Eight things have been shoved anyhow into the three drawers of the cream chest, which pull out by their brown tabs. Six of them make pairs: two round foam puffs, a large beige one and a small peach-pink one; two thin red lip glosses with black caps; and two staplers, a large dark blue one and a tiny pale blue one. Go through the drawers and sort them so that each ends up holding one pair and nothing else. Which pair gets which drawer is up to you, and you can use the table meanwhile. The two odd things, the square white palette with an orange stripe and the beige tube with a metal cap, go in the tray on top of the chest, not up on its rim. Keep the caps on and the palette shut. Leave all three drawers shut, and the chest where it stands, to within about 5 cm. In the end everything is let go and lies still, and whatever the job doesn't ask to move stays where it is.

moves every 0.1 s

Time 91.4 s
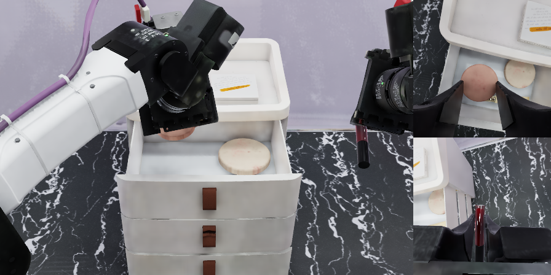C537 R557612409499555583597520488015 L487620414487561578598493521053

R499518504496497497500 L501546523495496505500
R499518504496497497500 L497543520496497504500
R499518504496498497500 L495540518497497503500
R500518504496498497500 L495539515497498503500
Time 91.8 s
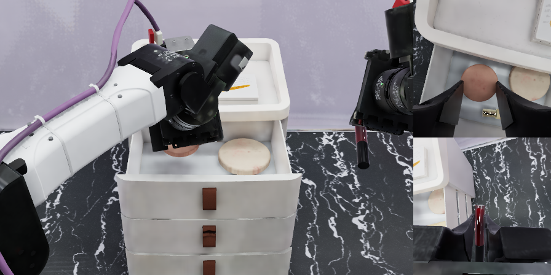C537 R557613409498555583597520489015 L488631418483563576597497523053

R500517504496498497500 L496534513498499502500
R500514504497499498500 L496531511498499502500
R500510504 L495524508498499502500
R500507502 L495516505497500503500
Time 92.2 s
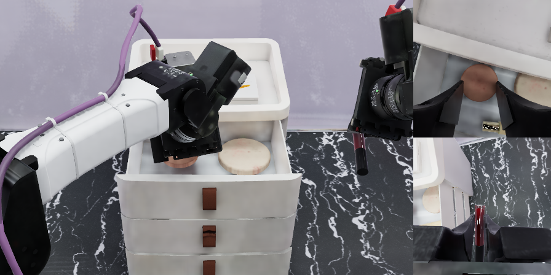C537 R557617410498558582598518490015 L487638420482564575597498525053

R500502501 L495512503498500503500
L495511502497500503500
L495510502498500503523
L495510502497500503523
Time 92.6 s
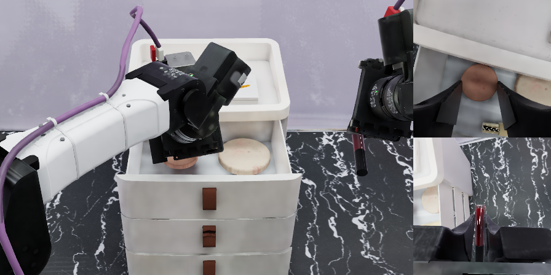C537 R557617410498558582598517490015 L487638421482564575597498524065

L495510502497500503518
L495510501498500502500
L496507500
L498503499
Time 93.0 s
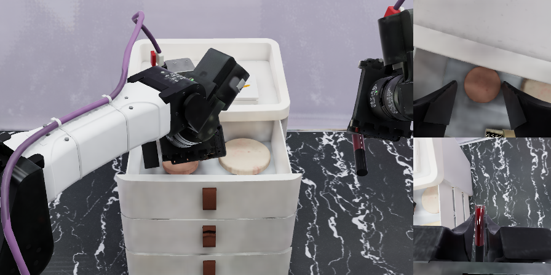C537 R557617410498558582598517490015 L486641421480565573597502525074

L500498499
L501495500
L501496500
L501496500
L500496500
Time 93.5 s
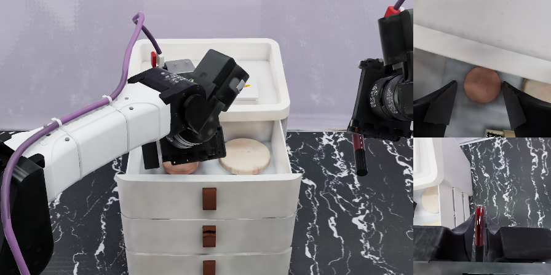C537 R557617410498558582598517490015 L486641421481565573597501524074

L500496499
L500496499
L499497499
L499497499
L499497499
L500496499
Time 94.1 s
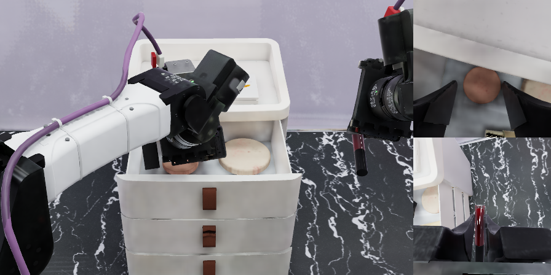C537 R557617410498558582598517490015 L486642421481565574597501524074

L499496499
L500496499
L500496499
L500498499
hold
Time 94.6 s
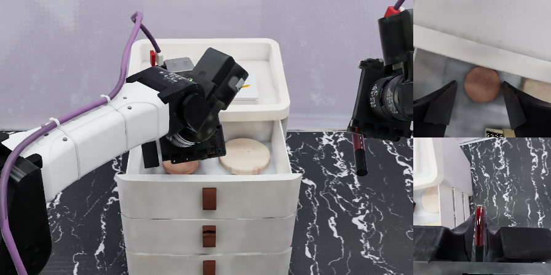C537 R557617410498558582598517490015 L486641421481565574597501524074

hold
hold
L498487494498500502500
L496474488497500503500
L500453489502501500500
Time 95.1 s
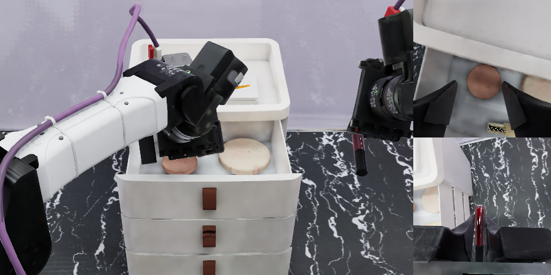C537 R556617410498558582598518490015 L485636420481565574597501524074

L505441493507501497500
L515447494509509495500
L523450494512516494500
L523464495513528497496
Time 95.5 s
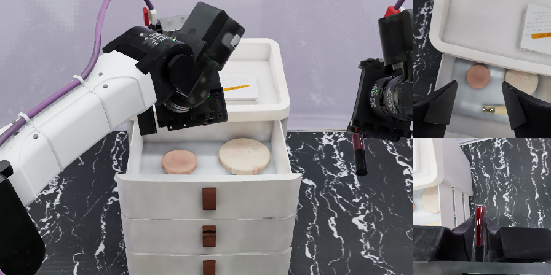C537 R556617410498558582598518490015 L488620418490559580598494517074

L523473498515538498500
L522483498514544500495
L523485501514547500495
L522486502514547499495
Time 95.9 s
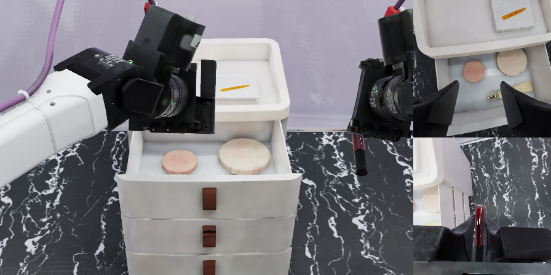C537 R556617410498558582598518490015 L489617414521553582598494479068

L522489499514548500494
L523491495514548500493
L524490493514549499494
L523490491514549499493
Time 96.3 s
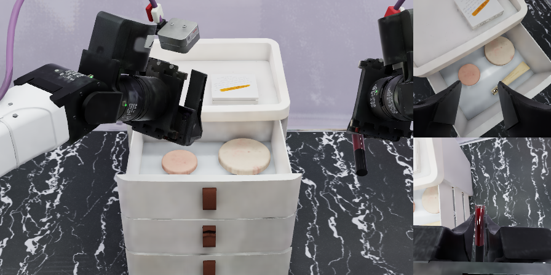C537 R556617410498558582598518490015 L491617412552548571582497442060

L521492490513549499495
L520494487513549499493
L519497484512549499500
L517500483511549499493
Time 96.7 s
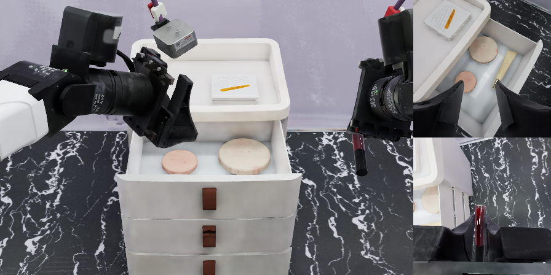C537 R556617410498558582598518490015 L492614409577541549552504415053

L516503482510549499500
L514506482507549499493
L511508479505548500500
L509508479504546499494
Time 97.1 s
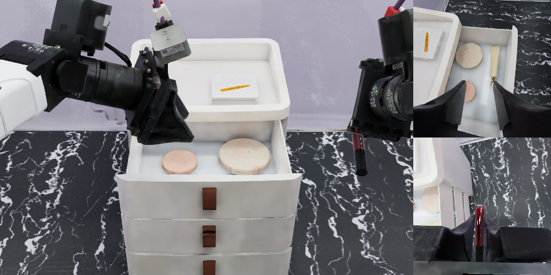C537 R556617410498558582598518490015 L494613407590539518514514402045

L508507478503544499500
L509509490503535498495
L510512502502526498500
L507516500498516498500
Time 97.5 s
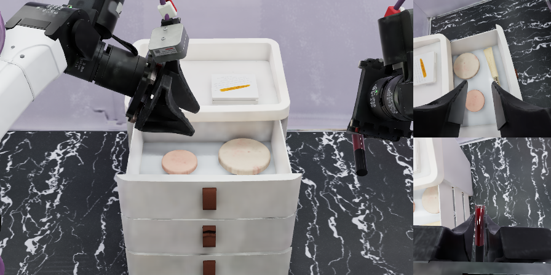C537 R556617410498558582598518490015 L497612408592540495485524404040

L504514497496510498500
L501512492494507498500
L502507494495505497500
L503505497495504497500
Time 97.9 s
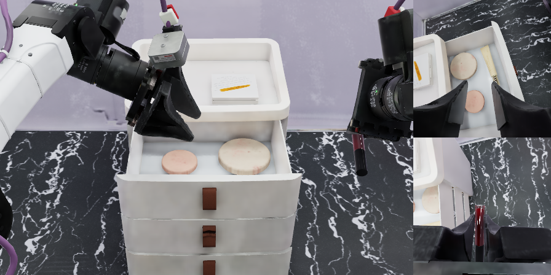C537 R556617410498558582598518490015 L497614407591541491480524405040

L504505499495503497500
L504505500495503497500
L503506500496502498500
L501504500497501499500
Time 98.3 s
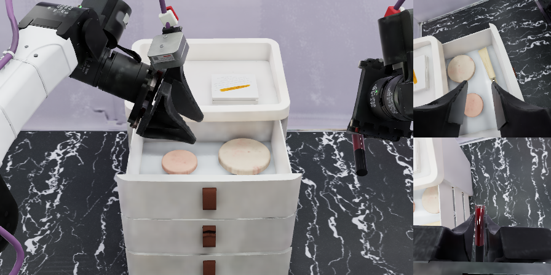C537 R556617410498558582598518490015 L498615407592538487478520405040

hold
hold
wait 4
L506512500497499504500
L512525499493499507500
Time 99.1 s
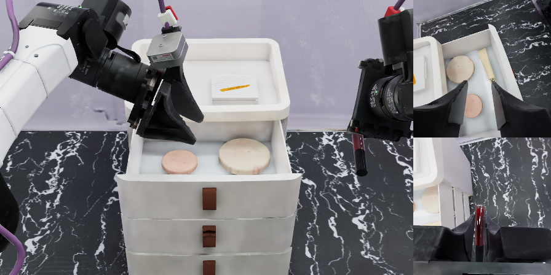C537 R556617410498558582598518490015 L498615407592538486478519404040

L519535498489499509500
L524544497486498512500
L529544494486499512500
L529539493487498512500
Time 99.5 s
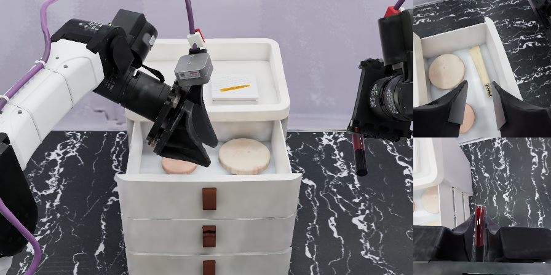C537 R556617410498558582598518490015 L504627405588543480475504403040

L525531495491498510500
L522526498493498508500
L515521501497498506500
L511519504499499504500
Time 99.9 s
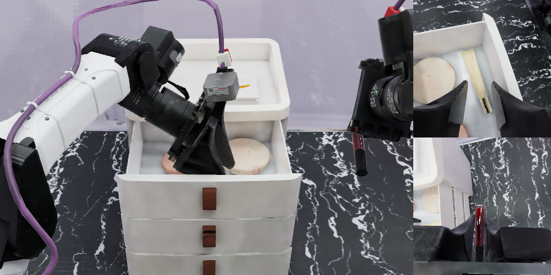C537 R556617410498558582598518490015 L510633403585546476475495403040

L507519504500499504500
L505521503500499504500
L504525501499499504500
L503527499498499505500
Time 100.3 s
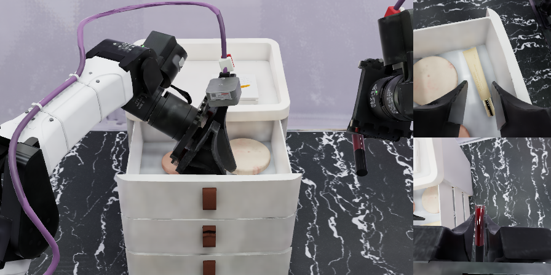C537 R556617410498558582598518490015 L511637404585547476475494403040

L503522498498499505500
L503512498499499504500
L504509498500499503500
L503509498500499503500
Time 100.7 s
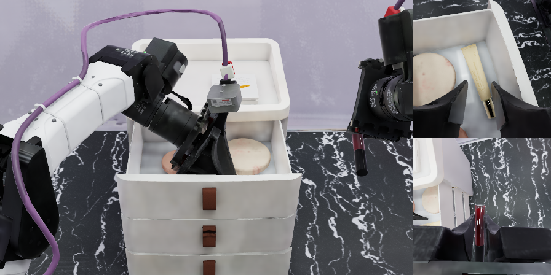C537 R556617410498558582598518490015 L510639404585547475476493403040

L503509498500500503500
L503508497500500503500
L503506497500500503467
L502505498499500502467
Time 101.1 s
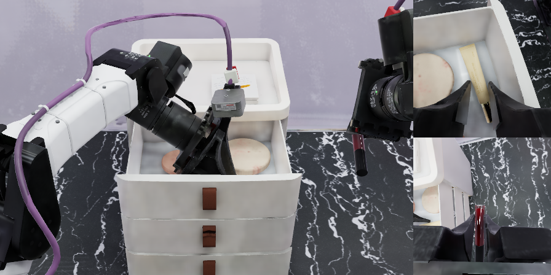C537 R556617410498558582598518490015 L511641403584549475475493403025

L500503500500499501478
L499501501500499500488
L499501501500499500488
L498500501500500500488
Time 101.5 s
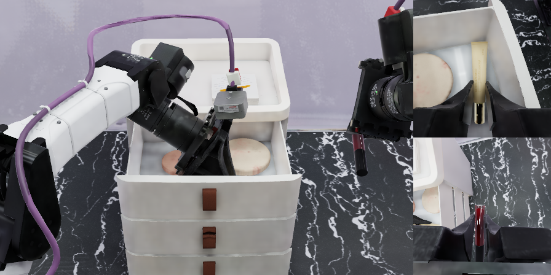C537 R556617410498558582598518490015 L512641403584549475476492403020

hold
L498500500
L498494502499500498490
L497488504498500495490
L496484504497499494490
L496481502496500493490
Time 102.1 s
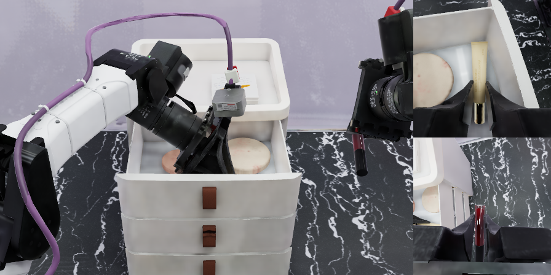C537 R556617410498558582598518490015 L511640404584548476477492403020

L495473503498501493490
L495465504500502492490
L492451506508502487490
L488444506514503482490
